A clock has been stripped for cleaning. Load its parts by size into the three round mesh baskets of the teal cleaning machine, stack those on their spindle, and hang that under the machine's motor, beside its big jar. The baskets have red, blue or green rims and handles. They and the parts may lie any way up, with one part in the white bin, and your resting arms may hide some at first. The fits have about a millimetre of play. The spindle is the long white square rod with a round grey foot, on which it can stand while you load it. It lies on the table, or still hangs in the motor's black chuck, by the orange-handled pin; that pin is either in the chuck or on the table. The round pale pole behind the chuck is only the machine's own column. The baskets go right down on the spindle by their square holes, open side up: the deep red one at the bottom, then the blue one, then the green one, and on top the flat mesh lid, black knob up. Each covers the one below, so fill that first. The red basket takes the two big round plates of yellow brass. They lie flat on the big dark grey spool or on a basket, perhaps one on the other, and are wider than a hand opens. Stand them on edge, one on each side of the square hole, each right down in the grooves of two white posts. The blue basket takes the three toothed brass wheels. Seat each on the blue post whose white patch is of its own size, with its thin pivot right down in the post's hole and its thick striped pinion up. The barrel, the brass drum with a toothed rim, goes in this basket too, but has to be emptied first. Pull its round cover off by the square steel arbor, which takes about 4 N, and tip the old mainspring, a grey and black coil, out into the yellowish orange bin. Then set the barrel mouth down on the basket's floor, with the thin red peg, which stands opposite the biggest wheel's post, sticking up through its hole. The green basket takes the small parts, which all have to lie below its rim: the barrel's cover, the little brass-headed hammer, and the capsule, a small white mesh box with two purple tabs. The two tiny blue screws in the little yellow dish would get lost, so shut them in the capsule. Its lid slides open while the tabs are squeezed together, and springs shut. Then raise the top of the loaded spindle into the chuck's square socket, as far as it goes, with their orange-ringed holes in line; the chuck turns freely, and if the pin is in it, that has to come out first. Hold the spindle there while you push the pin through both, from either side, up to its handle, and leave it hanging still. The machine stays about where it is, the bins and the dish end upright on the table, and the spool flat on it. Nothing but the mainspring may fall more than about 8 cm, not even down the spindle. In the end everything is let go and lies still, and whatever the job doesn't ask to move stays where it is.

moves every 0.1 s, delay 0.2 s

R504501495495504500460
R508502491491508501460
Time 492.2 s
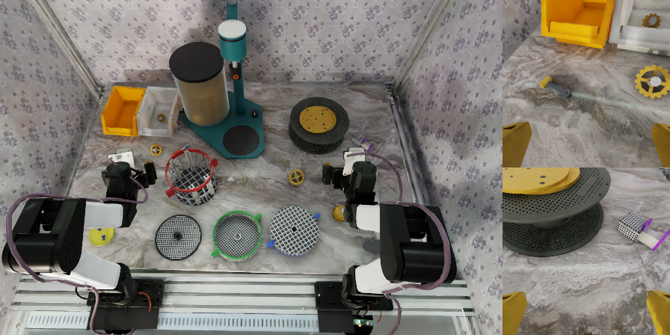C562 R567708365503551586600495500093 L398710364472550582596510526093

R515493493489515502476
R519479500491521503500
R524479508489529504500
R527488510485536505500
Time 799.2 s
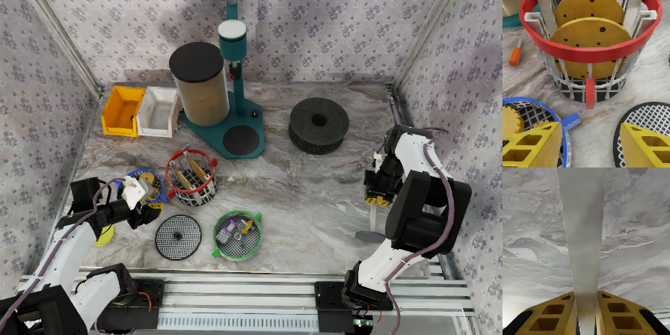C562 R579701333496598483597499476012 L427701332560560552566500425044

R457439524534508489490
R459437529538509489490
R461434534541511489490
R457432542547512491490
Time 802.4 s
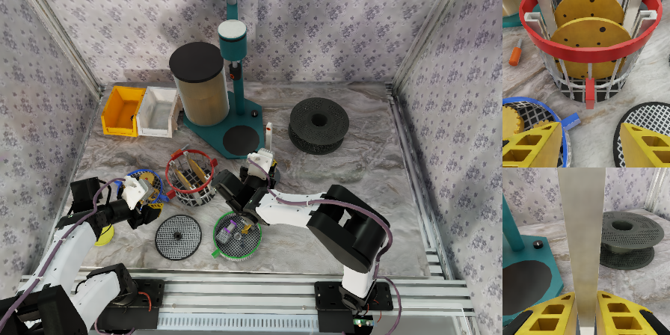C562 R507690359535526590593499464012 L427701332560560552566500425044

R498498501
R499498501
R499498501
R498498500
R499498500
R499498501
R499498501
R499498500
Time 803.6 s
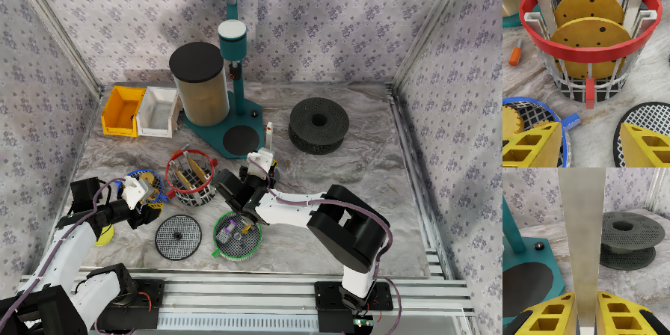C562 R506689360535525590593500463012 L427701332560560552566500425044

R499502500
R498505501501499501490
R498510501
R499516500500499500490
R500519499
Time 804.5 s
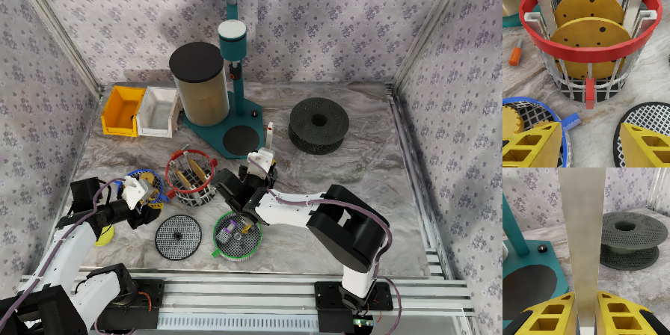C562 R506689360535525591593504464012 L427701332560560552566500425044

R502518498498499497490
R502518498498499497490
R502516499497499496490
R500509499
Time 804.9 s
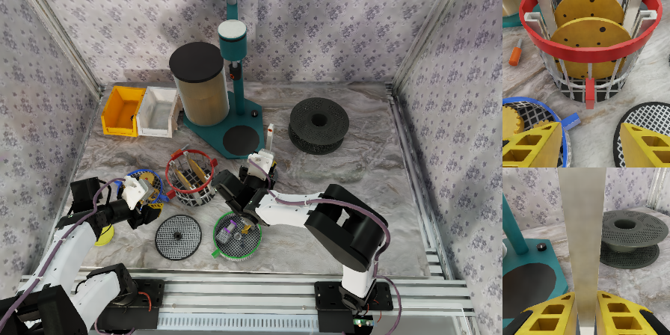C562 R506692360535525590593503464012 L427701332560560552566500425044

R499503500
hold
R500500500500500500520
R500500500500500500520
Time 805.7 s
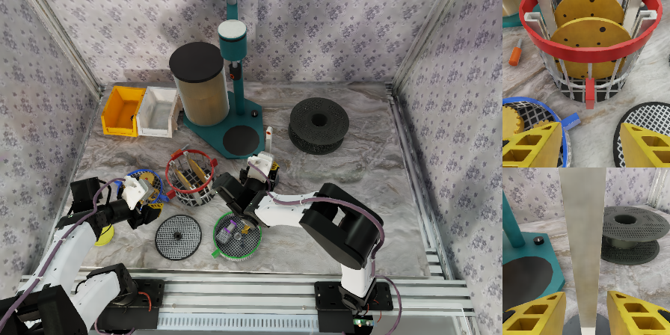C562 R506694360534525590593501464030 L427701332560560552566500425044

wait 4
R502495495499502500500 L500499508503499501500
R504489490499503500500 L500499516506498501500
R502489482498502500500 L505503519506497501500
R499486478498502500500 L507509520504497501500
R496488472493500504500 L509510519503497501500
R495490469487498508500 L507509520503497501500
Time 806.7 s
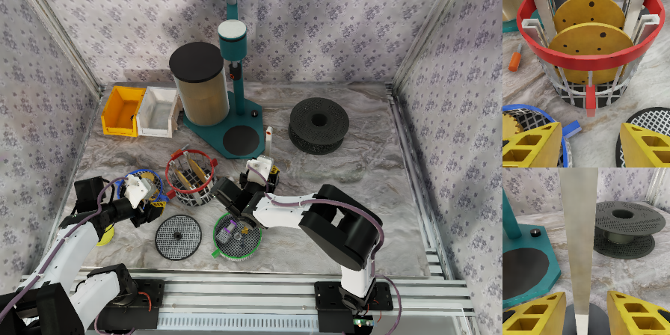C562 R505696355535529589594496465030 L430703334561559552564501424044

R509494460477496510500 L507509518503497501500
R523498452468495511500 L507510515502497500500
R539494448461494512500 L505509512501497500500
R550494444455493512500 L502506511502497500500
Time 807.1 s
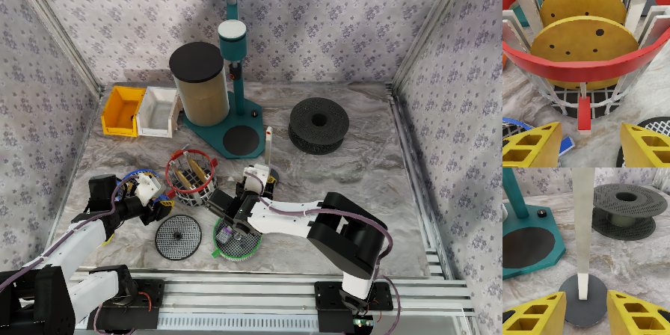C562 R504694345527546585596498471030 L434707336562560550564499423044

R550493440453491514500 L499501510503497501500
R549492439452490515500 L498499509503498501500
R542488440454488516500 L498499508503498501500
R537483442457487518500 L498499507503498501500
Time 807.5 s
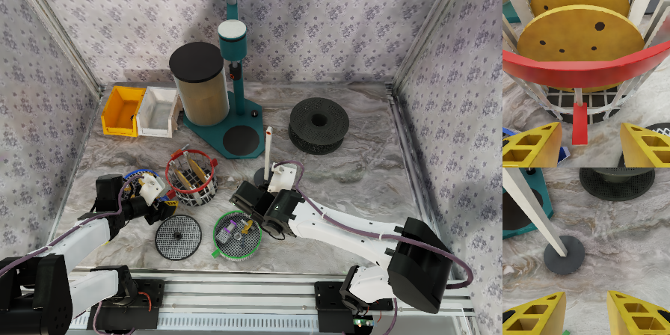C562 R517687332509577563597508477030 L436709337562560550564498423044

R531484452463489517500 L497499507503498501500
R525484461469491517500 L497500506502498501500
R517489474478493512500 L498500505
R512493483486494508500 L498500503
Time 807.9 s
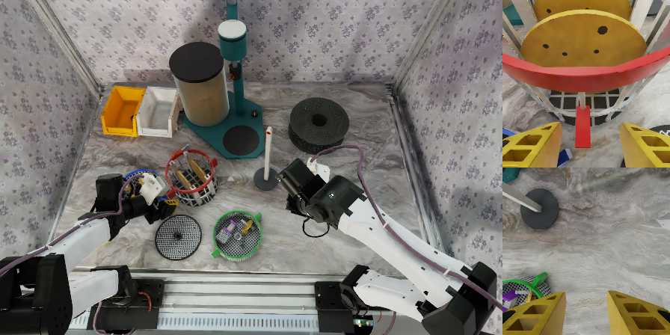C562 R530683321492594533596516477030 L435708338561560552565499424044

R503492488493495506500 L499500502
R500491492496496505500
R498490493498498504500
R499490495499499504500
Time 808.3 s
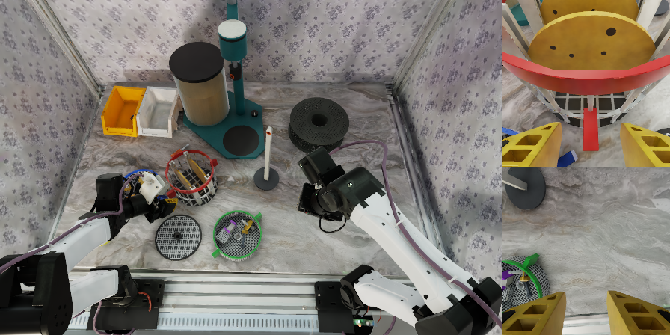C562 R533683319488597522596517479030 L435708339560560553566500425044

R499490496499500504500
R499490496499500504500
R499491497500500503500
R500494497
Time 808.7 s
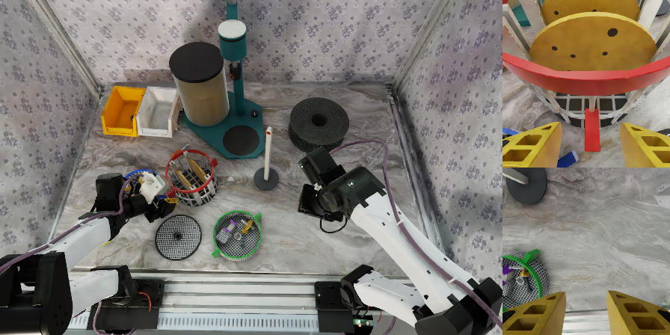C562 R533682318486597521596518479030 L435708339560560553566500425044

R501496498
R501498499
hold
hold
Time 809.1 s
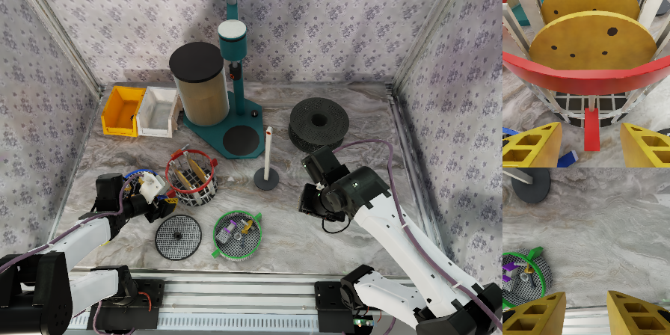C562 R533681317485597521596520479030 L435708339560560553566500425044

hold
L500500499500500500460
L500500500500500500460
L500500500500500500479
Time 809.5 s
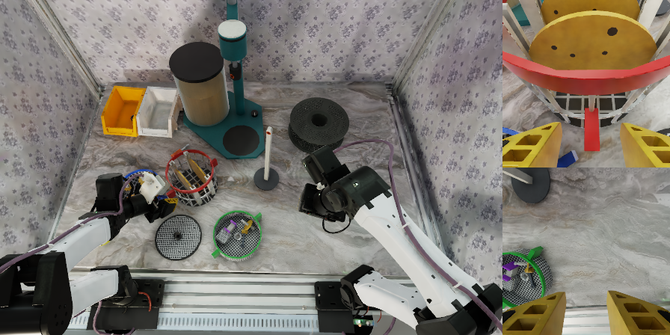C562 R533681317485597521596520479030 L435709339560560553566500425021

L500500500500500500492
L500500500500500500492
L500500500500500500492
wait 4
L499494497497499500492
L499489494493498500492
L500476493492495500492
L501464494492493501492
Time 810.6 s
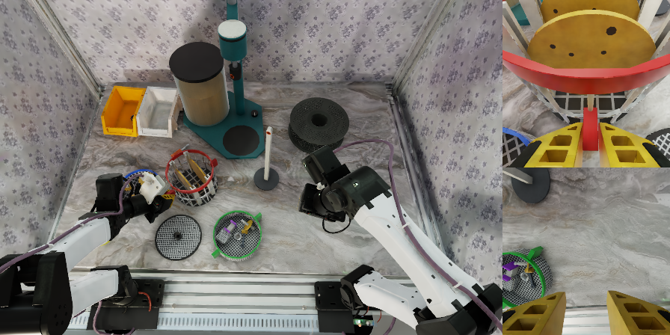C562 R533681317485597521596520479030 L435708338560560552566500425009

L508445498495491501492
L514427503500490500492
L523408507506490499492
L526398509509489498492
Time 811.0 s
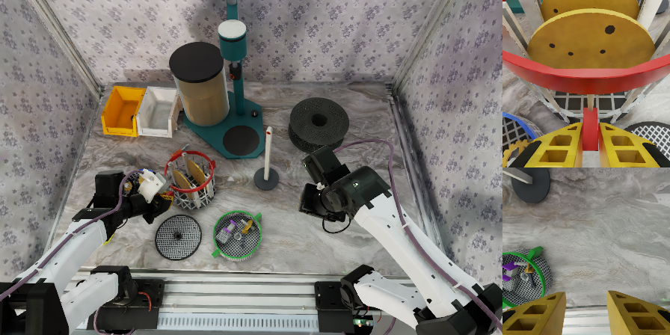C562 R533681317485597521596520479030 L437700335554569549571495430009

L528401509507488498492
L527406509505487499492
L525408509504486499492
L523408510505486498492
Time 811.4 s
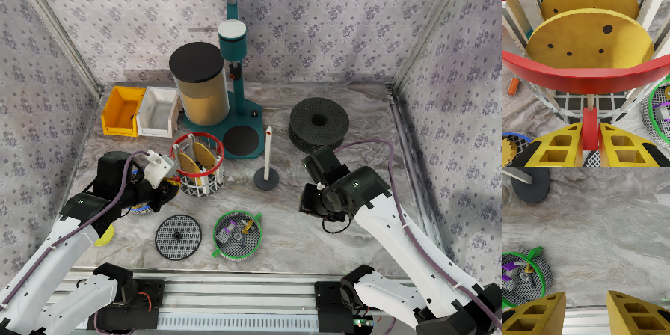C562 R533681317485597521596520479030 L449674335550568553574498432009

L520406512508484497492
L518403513510483496492
L522409515512481494492
L525416517513479493492
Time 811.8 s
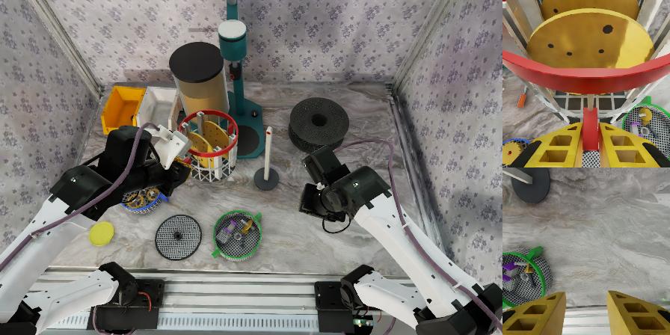C562 R533681317485597521596520479030 L460652336545570555578500437009

L537436514511478493492
L546449512509478494492
L556459511509479493492
L559462512510480491492
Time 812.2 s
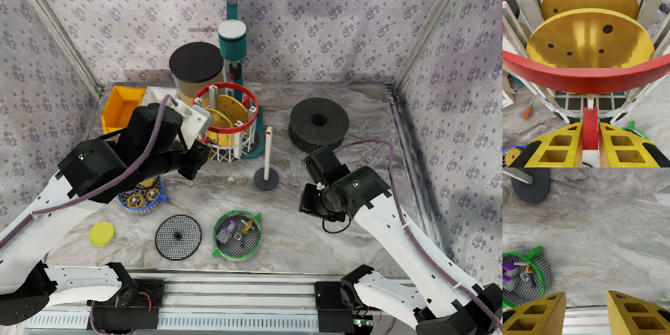C562 R533681317485597521596520479030 L476637337538569562584503446009

L548464513511482488492
L537465515512483486492
L516470514512485487492
L503474514512487488492
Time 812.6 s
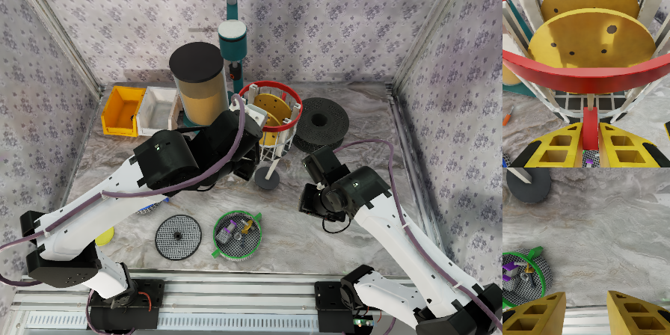C562 R533681317485597521596520479030 L499638336533569565588503452009

L497479514511490490492
L497484514510491491492
L497475513511493490492
L498464513512493488492
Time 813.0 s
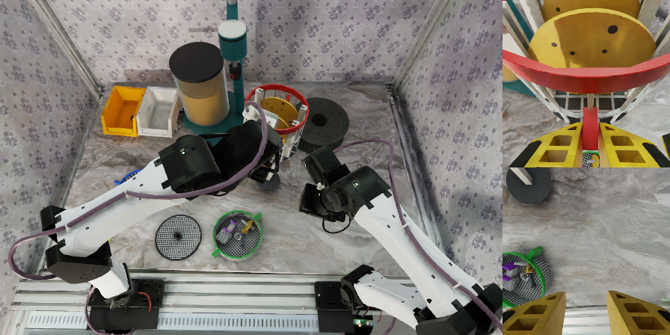C562 R533681317485597521596520479030 L500644337527570566590505457009

L498457513513493486492
L498456513513494486492
L497456513513494487492
L497457512513494487492
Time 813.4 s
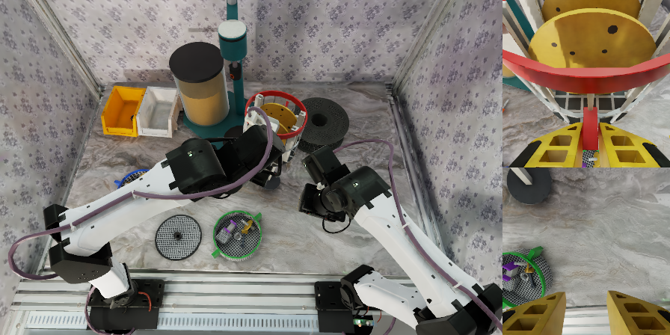C562 R533681317485597521596520479030 L500646337527570566590506457009

L496459511512494488492
L495463509510495489492
L496470506508496491492
L499480504505498494492
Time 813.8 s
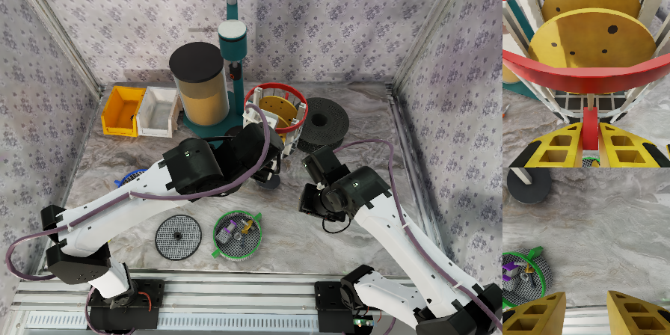C562 R533681317485597521596520479031 L500640339529564571592503460009

L502491503502499497492
L503499502
L502505500
L503507499
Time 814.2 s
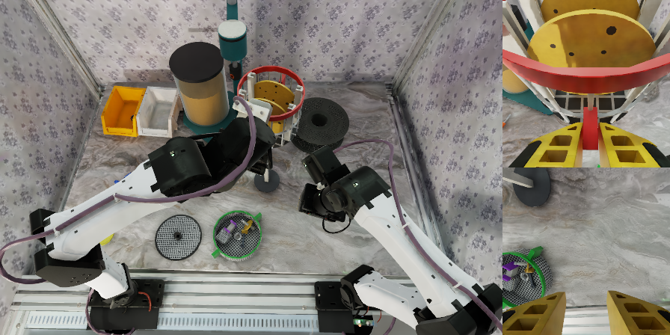C562 R533681317485597521596520479031 L500633340531558576593499463009

L503507499
L502507500
L502507500
L502507500
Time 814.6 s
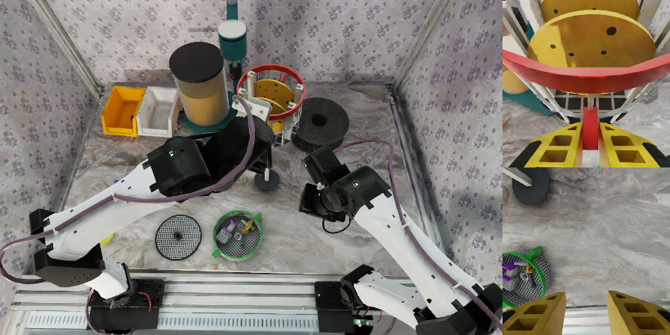C562 R533681317485597521596520479031 L500633340531558576593499463009

L503507499
L502507500
L502507500
L502507500
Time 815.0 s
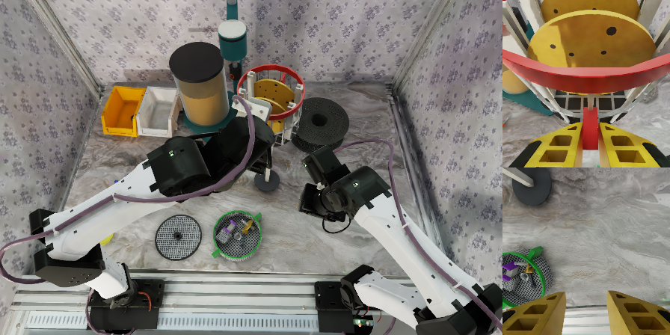C562 R533681317485597521596520479031 L500633340531558576593499463009

L502506499
L502505499
L501504499
L500502499
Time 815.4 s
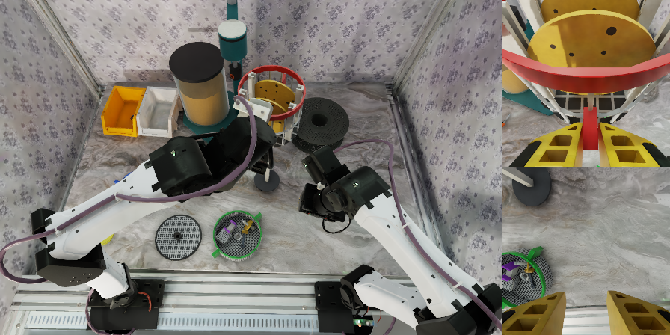C562 R533681317485597521596520479031 L500634340531558575593499463009

hold
hold
hold
hold
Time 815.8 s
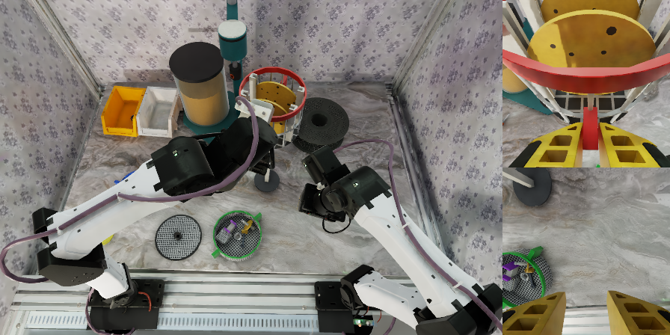C562 R533681317485597521596520479031 L500635340531559575593500462009

hold
hold
hold
hold
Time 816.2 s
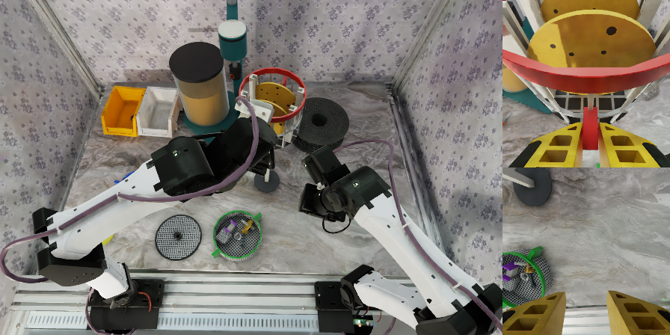C562 R533681317485597521596520479031 L500635340531559574593500462009

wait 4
L500500499
L500501499
L500505496
L499508495
L499510494499499501492
L499509493
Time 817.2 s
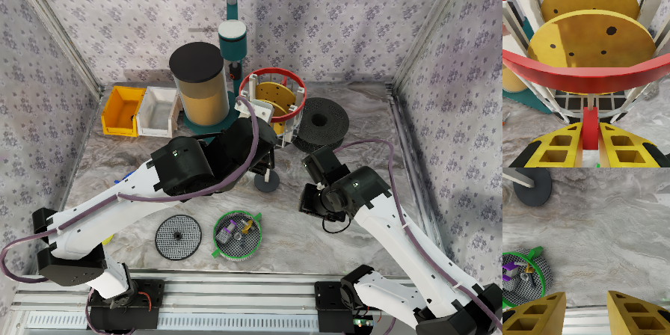C562 R533681317485597521596520479031 L500635340530560574593500462009

L498503494
L497503496
L496503497
L496502498
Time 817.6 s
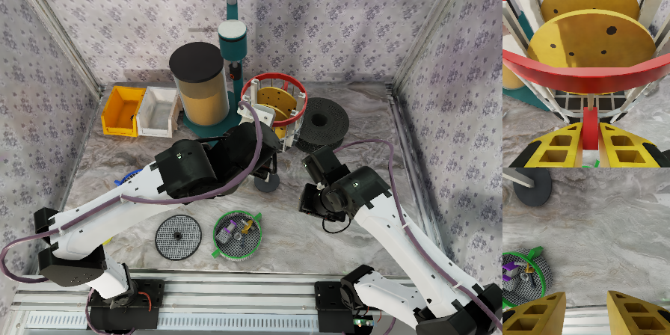C562 R533681317485597521596520479031 L501637339530561573592500462009

L496502498
L496502498
L496500498
L496496499
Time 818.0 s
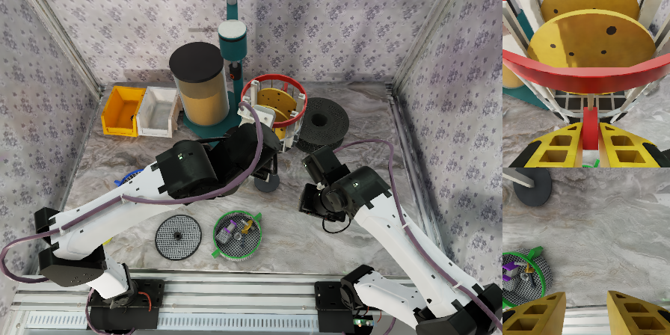C562 R533681317485597521596520479031 L501639338529562573593501462009

L496493499
L497491500502499498492
L497490501502499497492
L498492501502499498492
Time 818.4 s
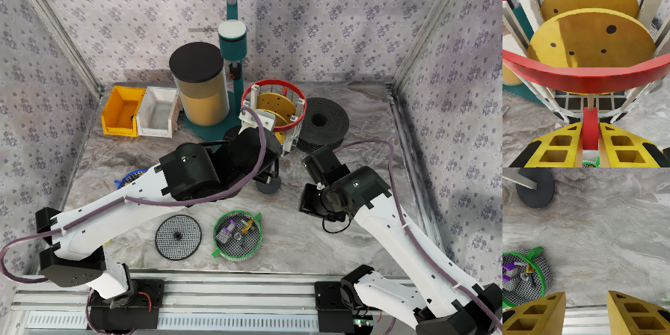C562 R533681317485597521596520479031 L500640338529562573593501462009

L499495501
L500498502
hold
L502501501
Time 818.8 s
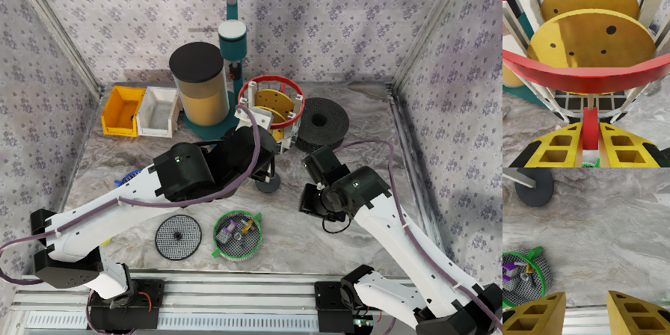C562 R533681317485597521596520479031 L499638338529560574593500463009

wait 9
L503501501500501499492
L505501501501501498492
L504505501
L502510500500501500492
L499512499
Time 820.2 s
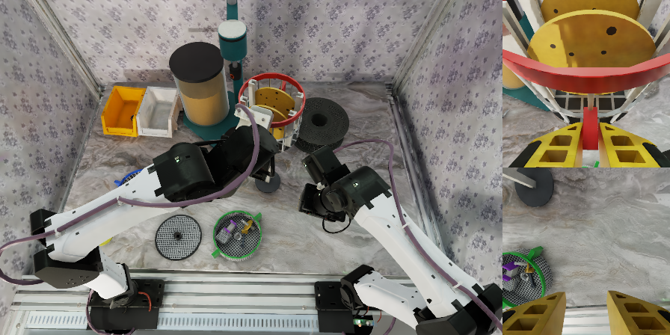C562 R533681317485597521596520479031 L501637339531558575593498463009

L497508498
L496502498
L496499498
L496496497
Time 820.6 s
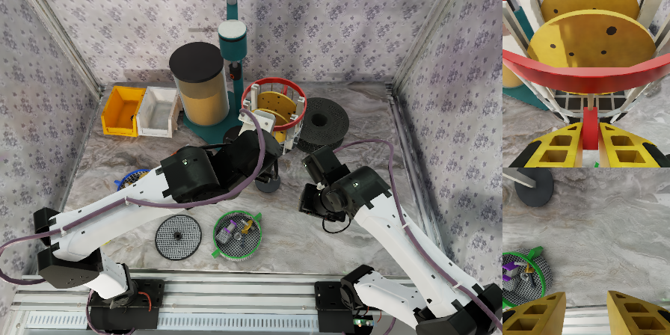C562 R533681317485597521596520479031 L501641339530560574593500463009

L495496497
L495496497
L495496497
L496496497
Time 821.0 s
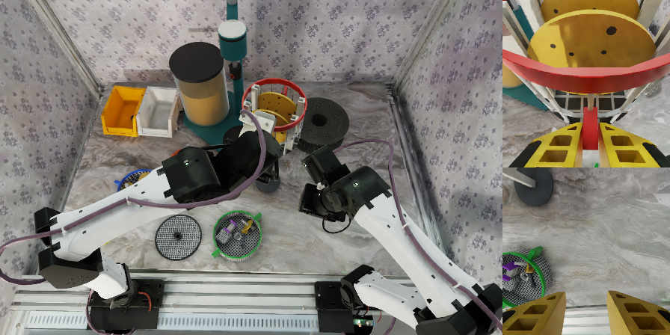C562 R533681317485597521596520479031 L501641339530560575593500463009

L497498498
hold
L500503500
L501503500
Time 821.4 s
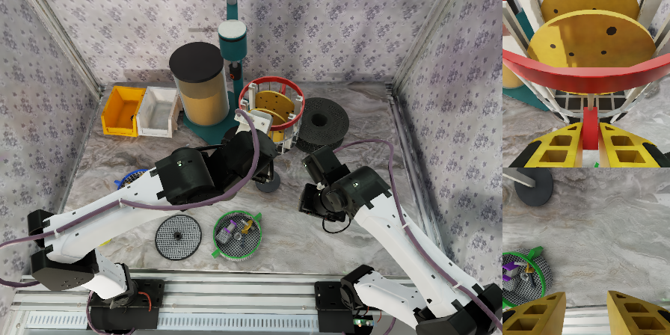C562 R533681317485597521596520479031 L500640338531559575593499463009

L501503500
L501503499
L501503500
L501503500
L501503500
L502503499
L501503499
L501502500
L501502500
L501502500
L501502500
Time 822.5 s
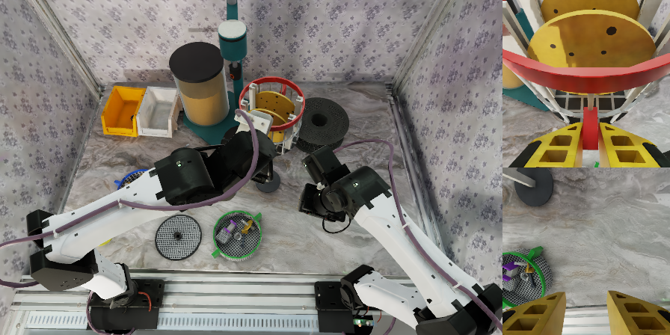C562 R533681317485597521596520479031 L500640338531559575593499462009

L500502500
hold
L500502500
L502502502500499500492
L504502503501499498492
L506509503501499497492
L508516504502499496492
L507526503502499496492
L505527503502499495492
L504525502503499493492
L504520502505499490492
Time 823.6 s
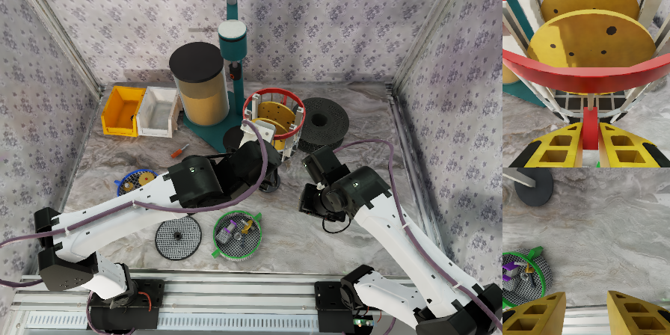C562 R533681317485597521596520479031 L501654339528562573593503462009

L504516502505499489492
L504516502505499489492
L507524503505499491492
L507533504504499493492
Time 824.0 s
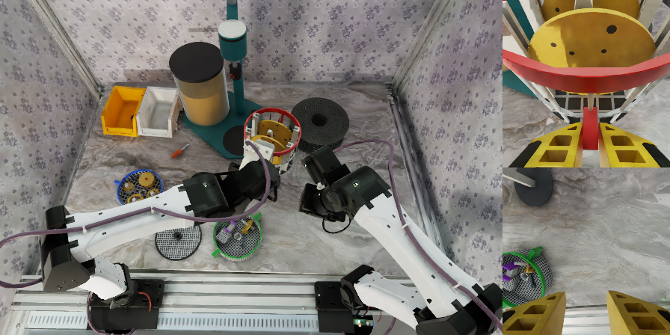C562 R533681317485597521596520479031 L501668338528563573592503462009

L507533504504499493492
L508533504504499493492
L508536504503499494492
L508540504503499495492
